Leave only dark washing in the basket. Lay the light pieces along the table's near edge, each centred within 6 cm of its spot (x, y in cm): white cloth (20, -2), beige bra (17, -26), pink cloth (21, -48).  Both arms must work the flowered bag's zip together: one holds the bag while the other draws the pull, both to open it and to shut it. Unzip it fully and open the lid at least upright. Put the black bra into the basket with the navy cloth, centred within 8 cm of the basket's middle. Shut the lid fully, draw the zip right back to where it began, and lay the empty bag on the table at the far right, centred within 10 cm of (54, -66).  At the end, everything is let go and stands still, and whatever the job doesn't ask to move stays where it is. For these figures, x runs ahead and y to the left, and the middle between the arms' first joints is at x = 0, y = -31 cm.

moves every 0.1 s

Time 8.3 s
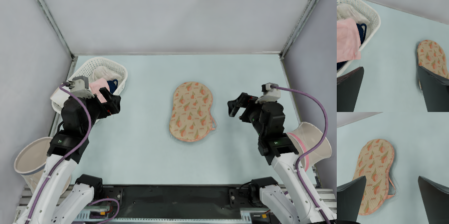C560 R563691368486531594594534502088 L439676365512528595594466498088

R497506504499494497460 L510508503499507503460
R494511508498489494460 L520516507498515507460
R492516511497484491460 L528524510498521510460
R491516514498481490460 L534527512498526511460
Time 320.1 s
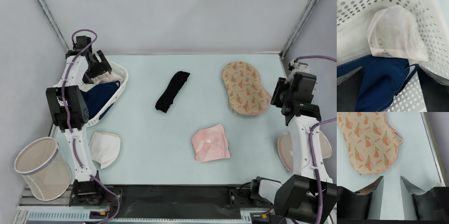C560 R600689374520560578597500475028 L412719426489586550585481550087

L500472514509470502500
L497473513508475502500
L497477511507475501500
L497485508504475501500
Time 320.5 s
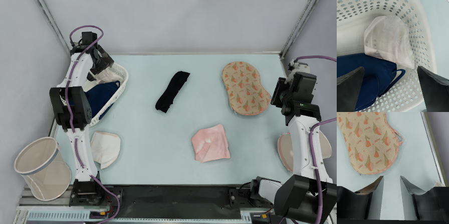C560 R600689374520560578597500475028 L414714429478583552572478566087

L497492506502477501500
L497494504501483502500
L496493501501489502500
L494490500502492502500
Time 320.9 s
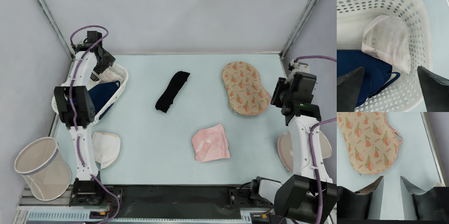C560 R600689374520560578597500475028 L415715430472583548563479574087

L493487501503494503500
L493487503503496503500
L494487503503496503500
L495488503503497502500
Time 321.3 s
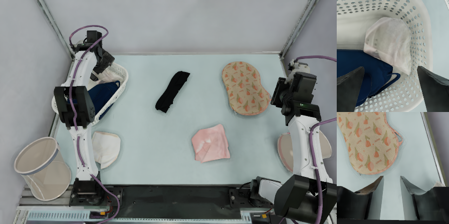C560 R600689374520560578597500475028 L414714430469583547561479576087

L497490502502498502500
L499495500
L500496500
L501498500
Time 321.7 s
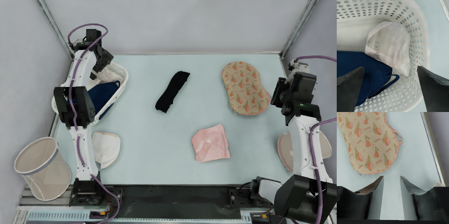C560 R600689374520560578597500475028 L413712431467582548560479577087

hold
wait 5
L500511502500500498500
L500520503
L500526504499500497500
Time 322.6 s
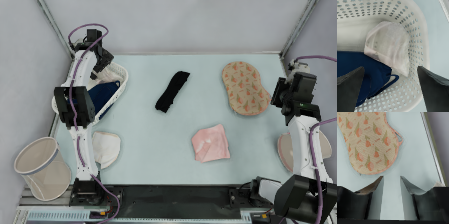C560 R600689374520560578597500475028 L413713431467582547560479577087

L500525503499500497500
L501523505499501496500
L501525505499501496500
L501527504498501496500
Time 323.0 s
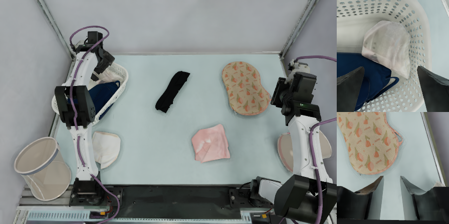C560 R600689374520560578597500475028 L414716431468582548560478577087

L502529503498501496500
L501528503498500496500
L501526503498500496500
L500525503498500497500
